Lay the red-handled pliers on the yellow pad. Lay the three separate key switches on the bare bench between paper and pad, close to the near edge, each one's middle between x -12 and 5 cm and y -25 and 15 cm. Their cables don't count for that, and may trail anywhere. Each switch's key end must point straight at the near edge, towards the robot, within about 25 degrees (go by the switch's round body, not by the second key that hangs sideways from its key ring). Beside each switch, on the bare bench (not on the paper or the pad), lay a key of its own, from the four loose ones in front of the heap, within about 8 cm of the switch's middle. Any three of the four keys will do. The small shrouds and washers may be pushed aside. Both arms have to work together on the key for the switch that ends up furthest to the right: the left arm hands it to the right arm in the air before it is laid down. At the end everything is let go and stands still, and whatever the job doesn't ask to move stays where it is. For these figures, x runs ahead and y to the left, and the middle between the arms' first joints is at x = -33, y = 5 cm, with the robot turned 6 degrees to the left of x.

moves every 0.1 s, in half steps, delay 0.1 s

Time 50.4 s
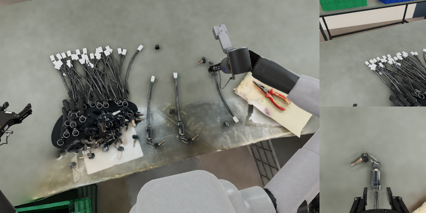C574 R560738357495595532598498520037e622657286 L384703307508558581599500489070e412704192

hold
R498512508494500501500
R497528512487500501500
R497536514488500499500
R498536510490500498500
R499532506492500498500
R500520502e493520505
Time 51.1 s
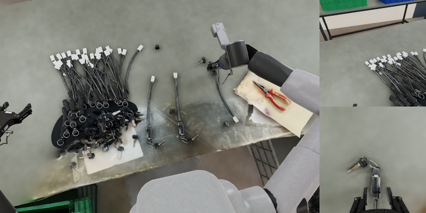C574 R560744361495597524598499520037e618658290 L384703307508558581599500489070e412704192

R500516500e498522502
R496518501
R498518500
R496514501
R497514503
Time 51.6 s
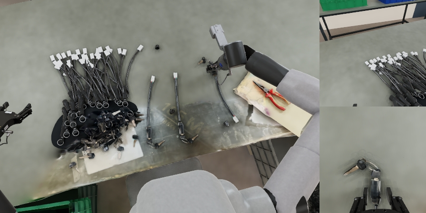C574 R560748361496597523598499520037e617662291 L384703307508558581599500489070e412704192

R498514502
R498512502
R498508500e500514500
R498506498e500514498
R497504497
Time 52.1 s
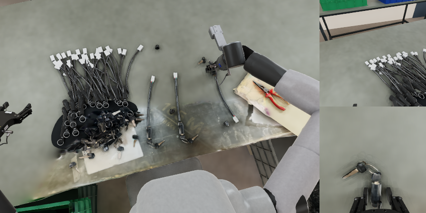C574 R560750362496597524598499520037e616663291 L384703307508558581599500489070e412704192

hold
hold
hold
R500500498500500500463
R500500500500500500463
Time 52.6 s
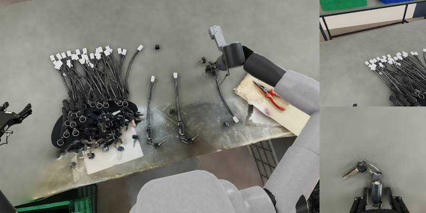C574 R560750362496597523598499520024e616664291 L384703307508558581599500489070e412704192

R500500500500500500477
R500500500500500500483
R500500500500500500483
R500500500500500500483
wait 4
R500454498
